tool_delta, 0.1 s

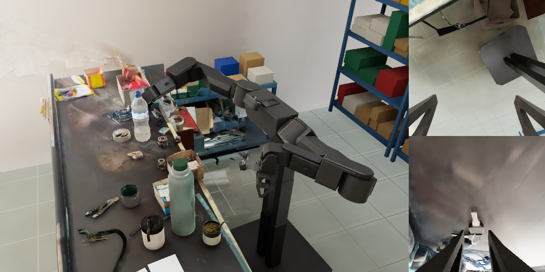R -350 1133 1805, -29 93 21, -59 0 -80, 30. L 225 1030 1151, -13 99 1, 10 0 100, 99. Base. Camera 1156, 0 56 83, 100 0 0

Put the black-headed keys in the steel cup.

R502500506500500500501 L500500500 B500500500
